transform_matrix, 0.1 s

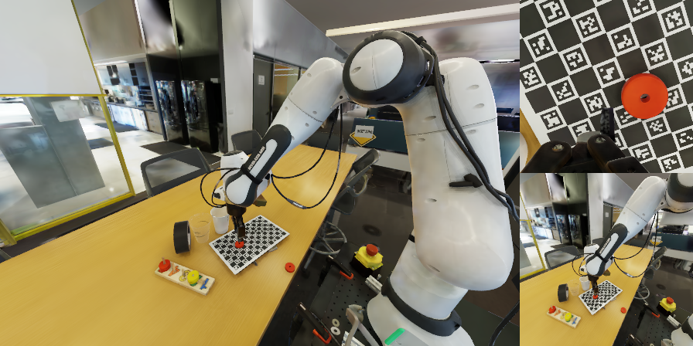R 528 97 71, -7 0 -100, -88 46 6, 54. Camera 108 450 609, 60 -67 -43, -74 -68 3
matrix: -0.464 -0.883 -0.070 0.528 -0.885 0.465 0.000 0.097 0.033 0.062 -0.998 0.071; gripper: 0.054

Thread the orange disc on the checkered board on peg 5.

matrix: -0.466 -0.882 -0.068 0.531 -0.884 0.467 -0.001 0.097 0.033 0.060 -0.998 0.050
